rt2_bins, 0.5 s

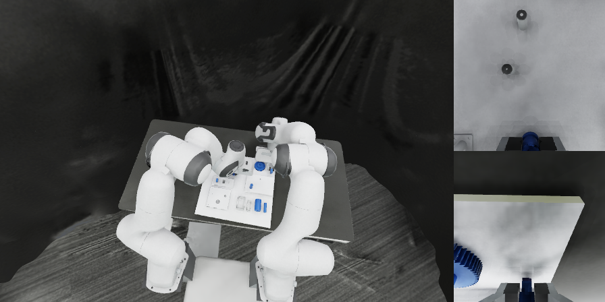R 492 -226 28, -72 4 -70, -6 -100 0, 11. L 441 -20 31, 1 0 -100, -9 -100 0, 12. Camera -155 -14 1215, 53 3 -85, 10 -100 2

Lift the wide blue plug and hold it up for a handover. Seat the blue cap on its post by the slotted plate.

0 117 152 150 128 127 59 255 132 167 125 129 128 128 255
